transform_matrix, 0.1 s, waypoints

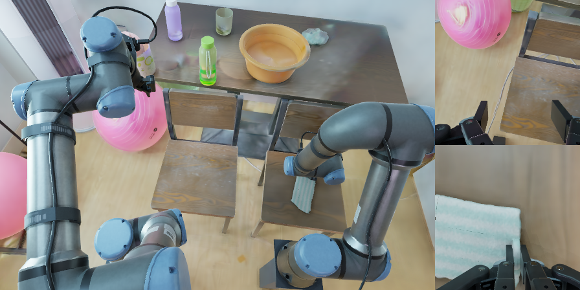R 430 -429 16, 0 0 -100, 100 -10 0, 9. L 399 279 549, 34 6 -94, 18 -98 0, 67. Camera -155 4 1180, 52 1 -85, 7 -100 3
right matrix: 0.096 0.995 0.004 0.430 0.995 -0.096 0.000 -0.429 0.000 0.004 -1.000 0.016; gripper: 0.009
left matrix: 0.925 0.177 0.337 0.399 0.167 -0.984 0.059 0.279 0.342 0.001 -0.940 0.549; gripper: 0.067

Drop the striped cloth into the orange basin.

right matrix: 0.469 0.883 0.002 0.419 0.883 -0.469 -0.001 -0.438 0.000 0.002 -1.000 0.016; gripper: 0.000
left matrix: 0.925 0.172 0.339 0.399 0.162 -0.985 0.059 0.279 0.344 0.000 -0.939 0.549; gripper: 0.068
